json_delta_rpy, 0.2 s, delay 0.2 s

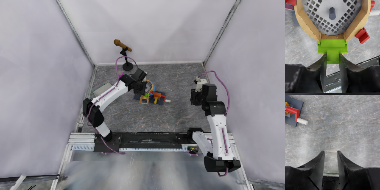R 213 -296 238, 71 5 -70, 8 -100 1, 27. L 280 41 199, 37 -29 -88, -28 -94 19, 22. Camera -173 0 971, 50 5 -87, 1 -100 -5

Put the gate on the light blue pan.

{"right": {"grip": 0.32}, "left": {"position": {"x": 1.8, "y": -0.8, "z": -3.6}, "grip": 0.00}}
